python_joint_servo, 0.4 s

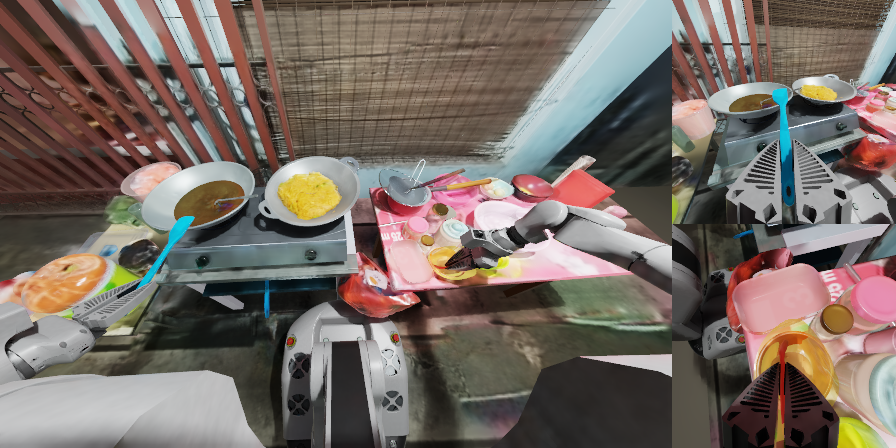R joints -72 -73 -1 -95 6 -11 64, 347 -414 -63, 6 30 -95, 97 -25 -2, 7. L joints 136 18 -59 -121 -47 -4 -47, 223 488 171, 83 -25 -50, -29 -96 0, 21. Base. Head 0 54. Camera 55 23 619, 60 -1 -80, -3 -100 -1
right.servo_j([-1.252, -1.282, -0.025, -1.654, 0.100, -0.190, 1.111])
right.gripper.move(0.007)
left.servo_j([2.380, 0.317, -1.027, -2.104, -0.821, -0.072, -0.826])
left.gripper.move(0.021)
base.move(0.000, 0.000, 0.000)
head.move(0.000, 0.936)

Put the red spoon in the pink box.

right.servo_j([-1.260, -1.287, -0.012, -1.661, 0.103, -0.192, 1.113])
right.gripper.move(0.003)
left.gripper.move(0.015)
base.move(0.000, 0.000, 0.001)
head.move(0.000, 0.935)
